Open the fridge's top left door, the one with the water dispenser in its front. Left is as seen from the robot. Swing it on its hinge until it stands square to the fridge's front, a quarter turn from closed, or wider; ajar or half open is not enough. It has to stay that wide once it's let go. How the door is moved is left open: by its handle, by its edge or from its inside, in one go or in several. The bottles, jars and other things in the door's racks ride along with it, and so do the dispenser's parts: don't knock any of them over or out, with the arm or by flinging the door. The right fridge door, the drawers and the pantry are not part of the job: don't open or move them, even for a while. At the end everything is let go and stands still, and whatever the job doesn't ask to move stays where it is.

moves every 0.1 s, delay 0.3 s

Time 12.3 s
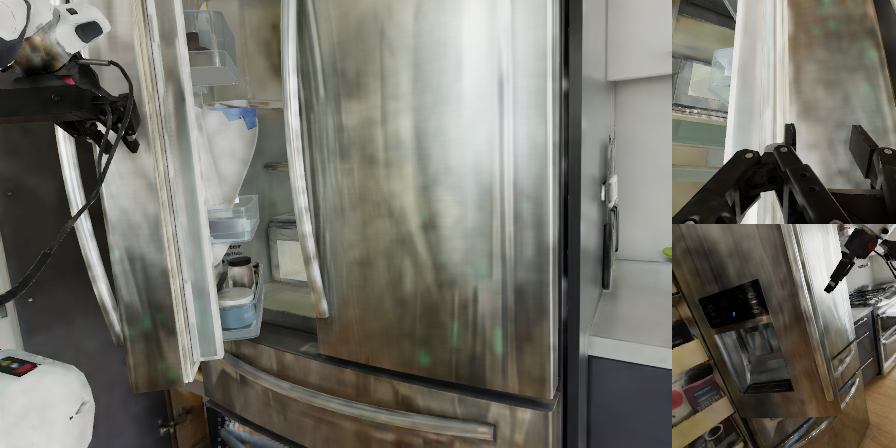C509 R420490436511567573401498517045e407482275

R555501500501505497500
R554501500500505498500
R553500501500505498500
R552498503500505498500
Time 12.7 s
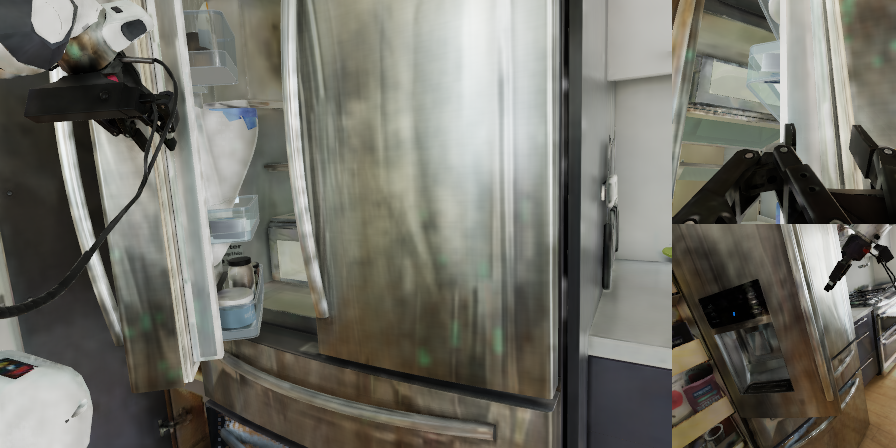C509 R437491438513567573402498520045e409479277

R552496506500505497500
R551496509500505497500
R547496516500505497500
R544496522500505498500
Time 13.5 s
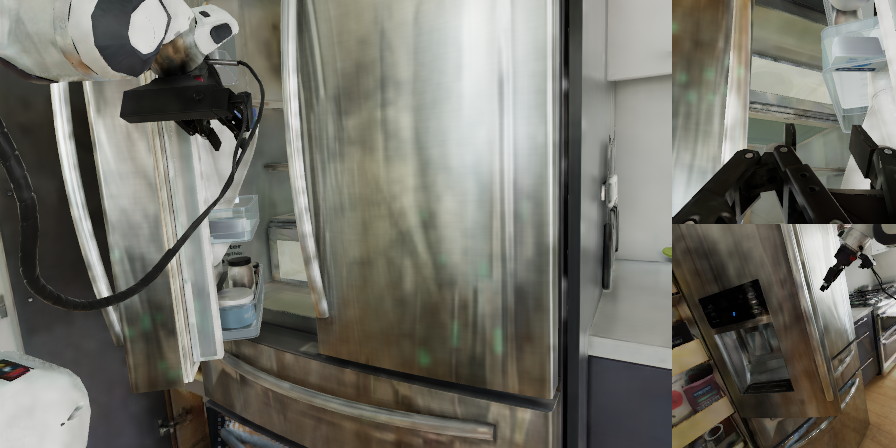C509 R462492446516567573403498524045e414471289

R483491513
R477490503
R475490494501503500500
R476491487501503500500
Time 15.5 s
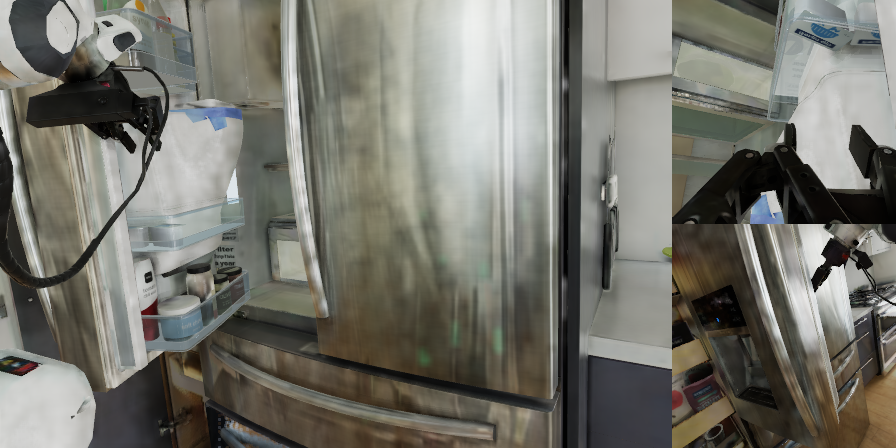C509 R415490453508567574400502510044e411471288

R453498492500499502500
R453497495500499502500
R452497499500499502500
R449497502500498502500
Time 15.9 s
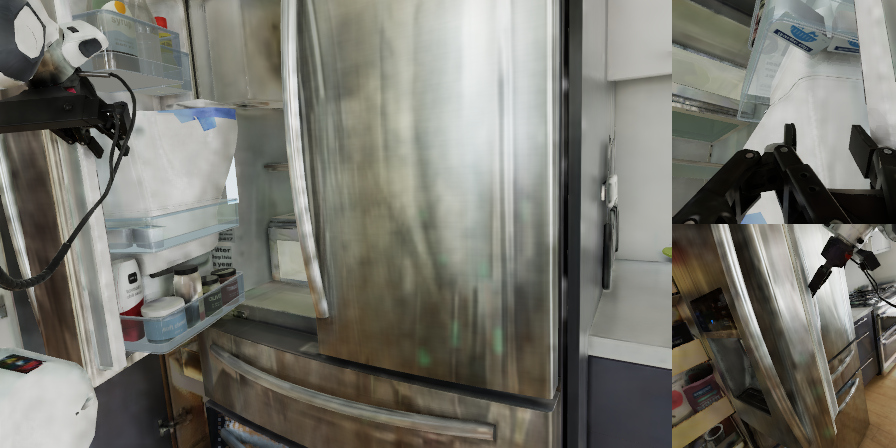C509 R401491452504567574400502504044e410471288

R448497505500497502500
R449497507500497502500
R451496510500498503500
R456496511501498503500
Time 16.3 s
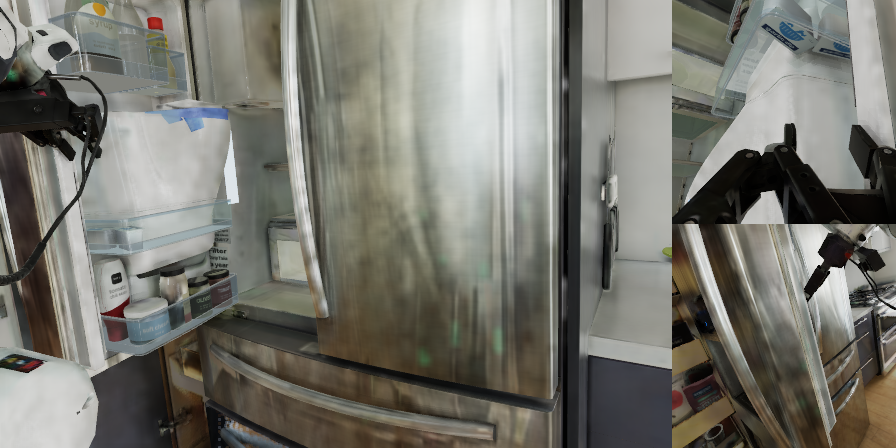C509 R388491454501567574400502499044e409470291

R466495509
R473495508
R478495506501501502500
R482494505
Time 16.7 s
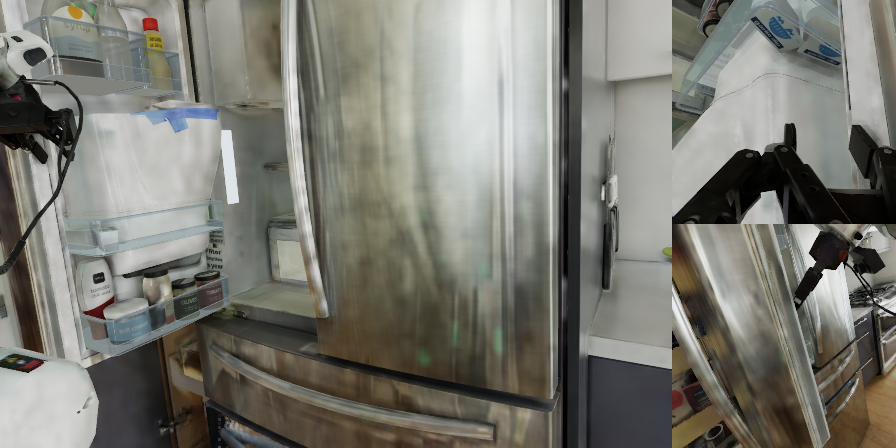C509 R373492458495567574400501493044e409468297

R485494504
R489494503502503500500
R491494503502503500500
R493494502502503500500
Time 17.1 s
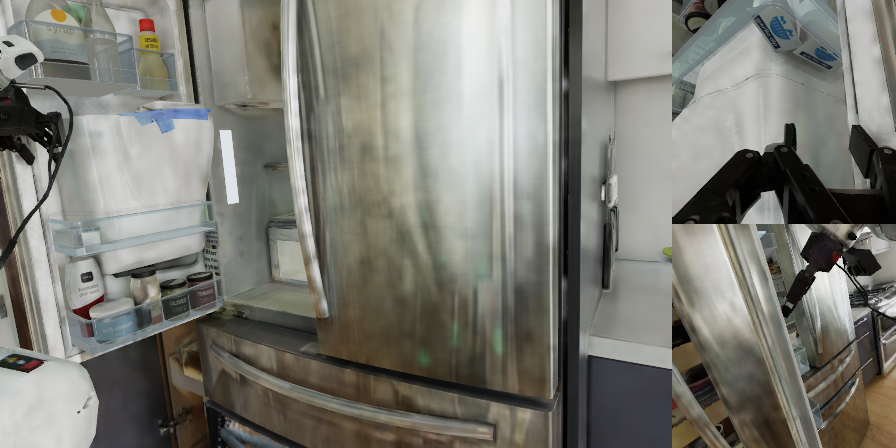C509 R367492460492568573400500490044e409466301

R494494502502504499500
R494494502502504499500
R496494501502504499500
R499494500502504499500
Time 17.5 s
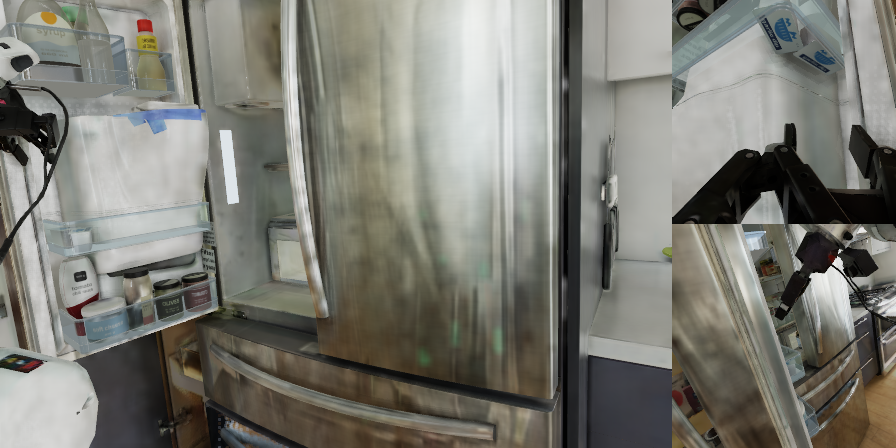C509 R364492462491568573401499489044e408465304

R502494498502505499500
R503494497503505499500
R504495496503505499500
R504495496503505499500
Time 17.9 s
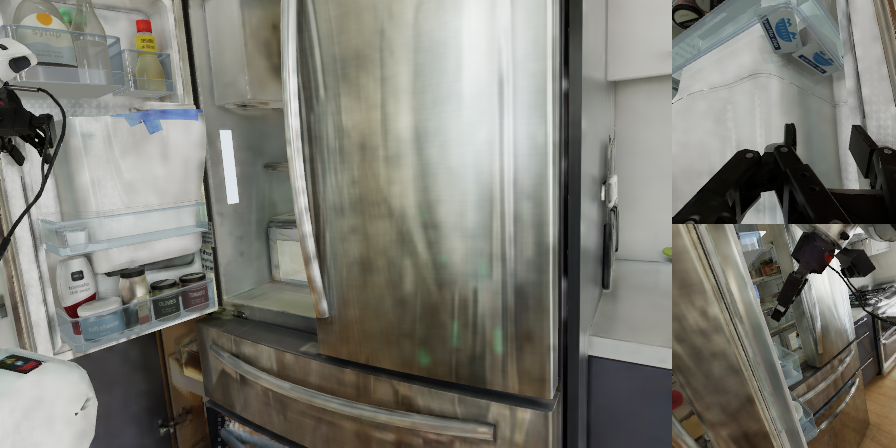C509 R362492463490568572401499488044e408465305

R504495496502505499500
R504496495502504499500
R504497496501503499500
R503499496
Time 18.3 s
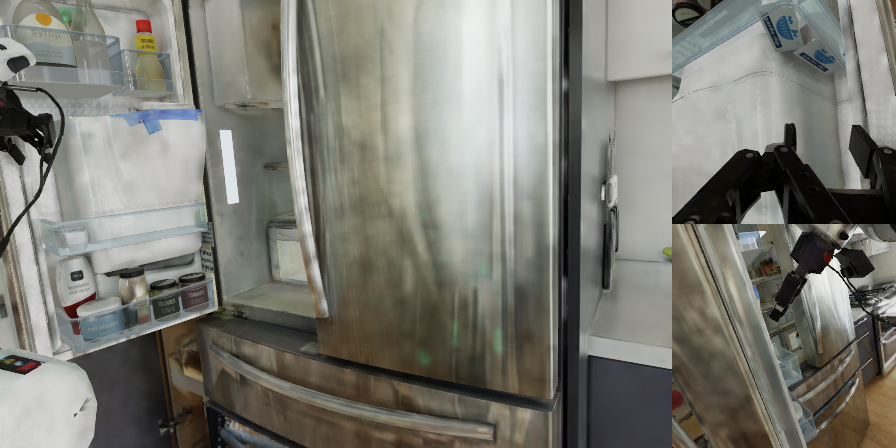C509 R362491463492567574400499490044e407465305

R503502497
R503504498
R502505498
R501504499
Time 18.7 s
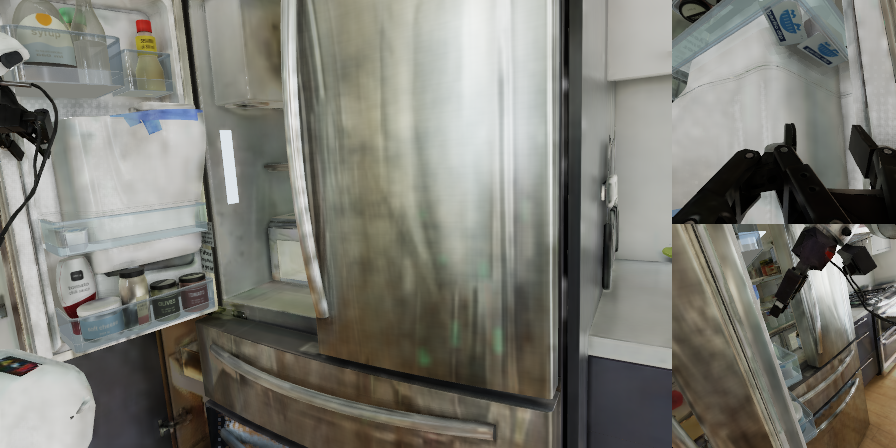C509 R362489462494566575400500492044e406466304

R501502499
hold
hold
hold
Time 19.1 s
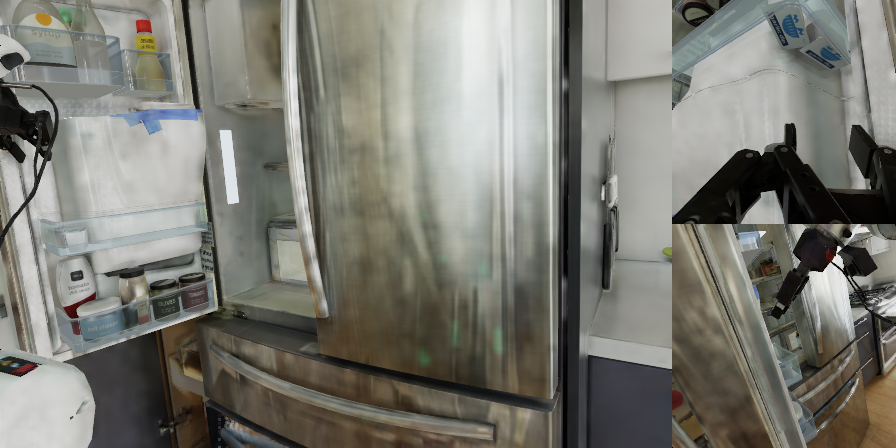C509 R363490462495567574400500493044e406466304

R506491490500499500540
R512482481500499500540
R517474473500499500540
R517469467500498500531
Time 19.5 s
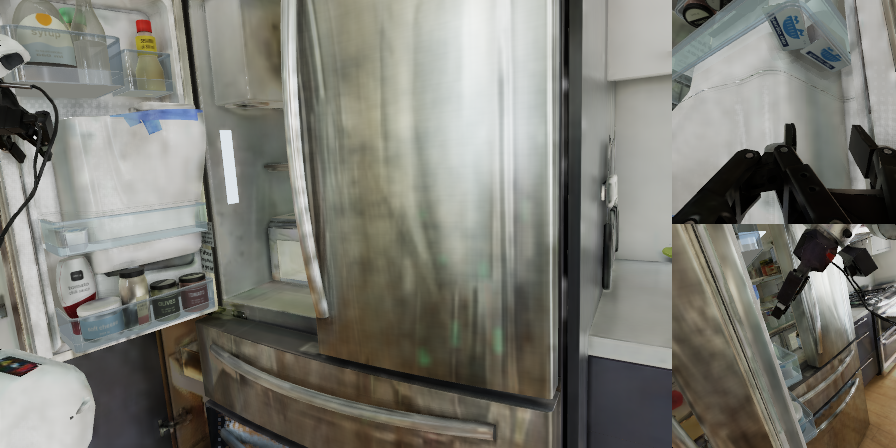C509 R363490462495567574400500493047e407466302

R515468465500497501522
R512468465499496501514
R506479475499496502500
R500489485499496502500
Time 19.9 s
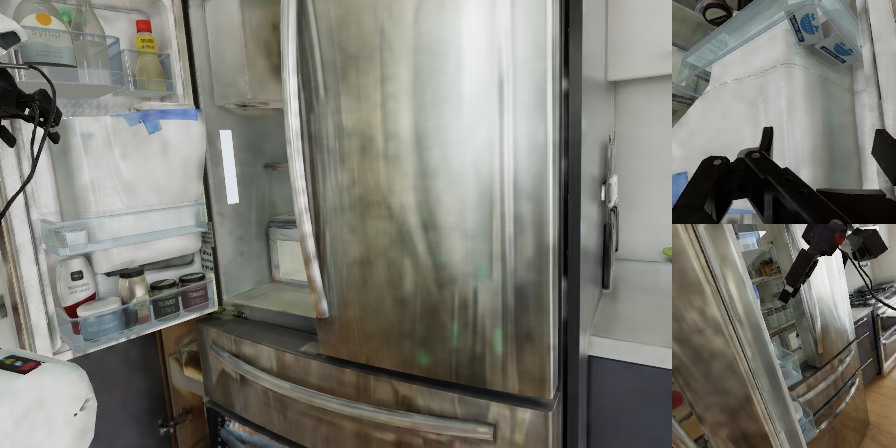C509 R369482454498566575400502496083e408468296

R495497495498496502500
R494502500498495502500
R493503502498495502500
R493502502498495502500
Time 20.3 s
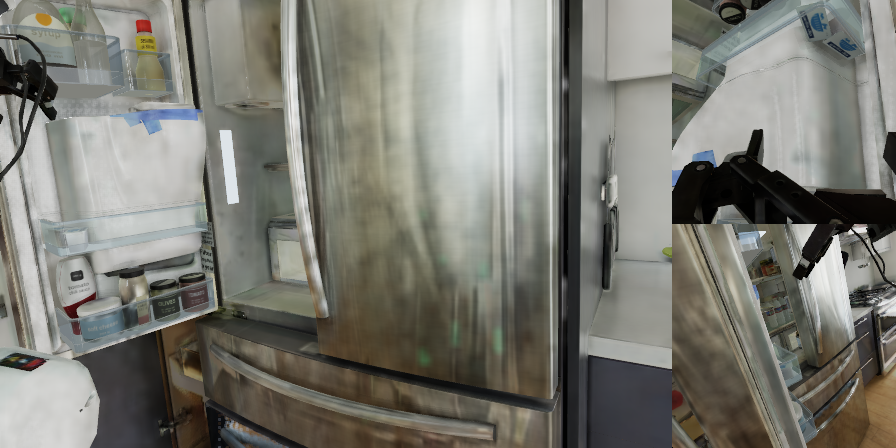C509 R373476448499565576400502496088e409470291

R494502502498496502500
R496501502499497502500
R497499502
R498498502
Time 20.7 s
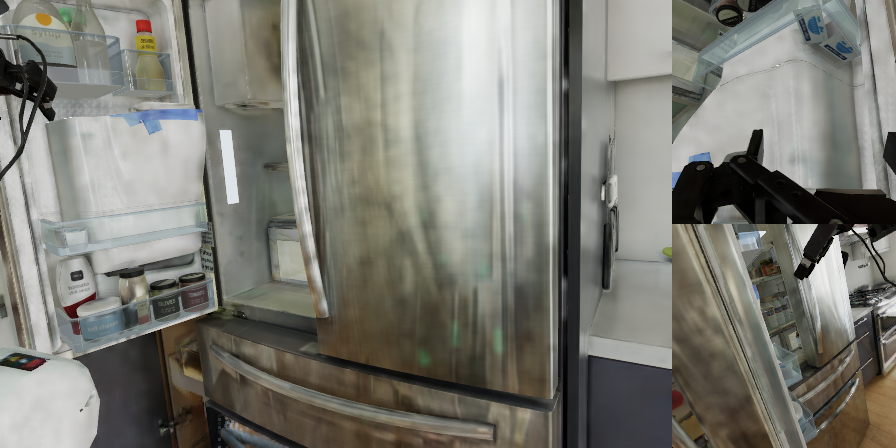C509 R372477448496566575400501494088e409470291

R498497501
R498497501
R499497501
R499498501
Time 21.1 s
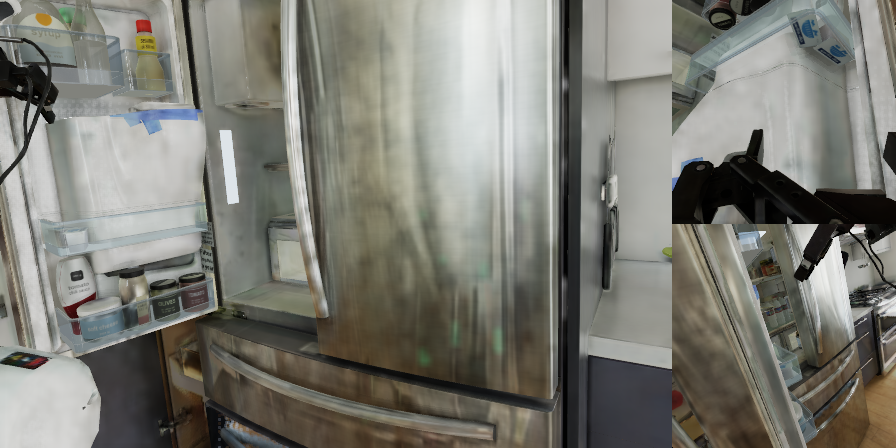C509 R371477448494567574400500492088e410470291

R500498501
R500499501
hold
hold
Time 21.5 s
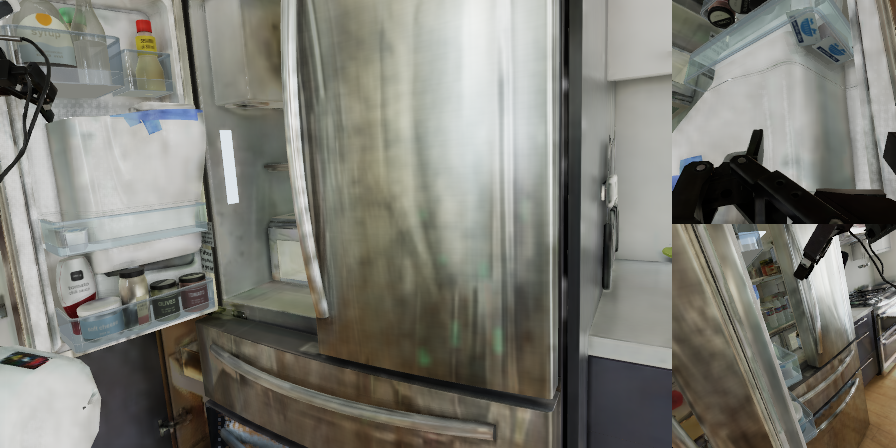C509 R371477448494567574400500492088e410470291

hold
hold
hold
hold
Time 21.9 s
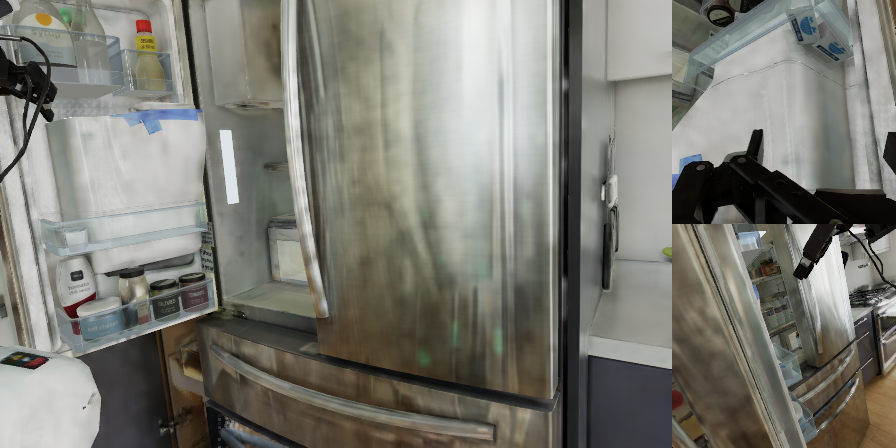C509 R371476448494567574400500492088e410470291

hold
hold
hold
hold
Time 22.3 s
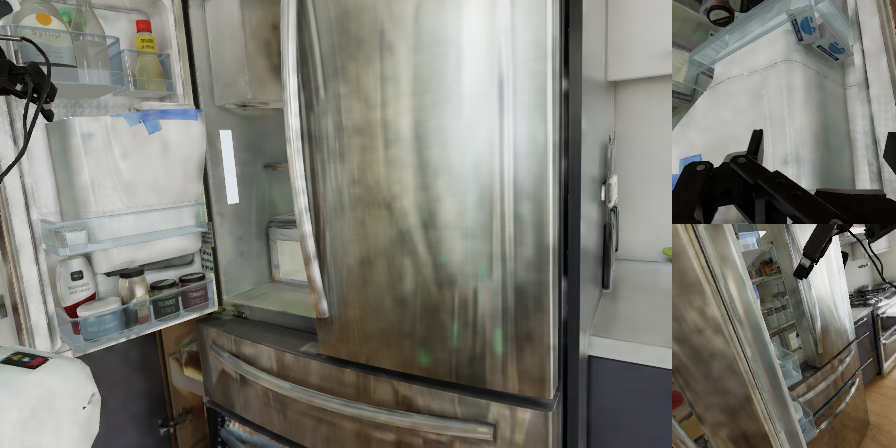C509 R371476448494567574400500492088e410470291

hold
hold
hold
hold
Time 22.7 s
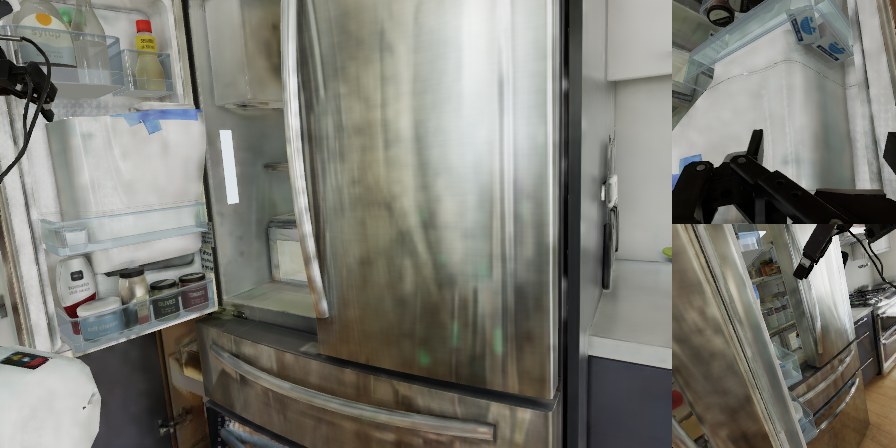C509 R371476448494567574400500492088e410470291

done
